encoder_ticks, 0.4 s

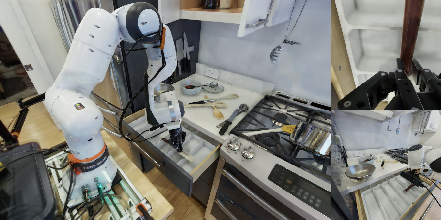R joints 5 36 -11 -137 -62 166 142, 415 -62 -86, -4 -32 -95, 100 7 -7, 17. Camera -41 -505 637, 52 63 -58, 76 -64 -2
2103,2460,1927,486,1341,3936,3669,17

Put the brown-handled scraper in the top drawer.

2104,2455,1924,476,1338,3941,3671,0
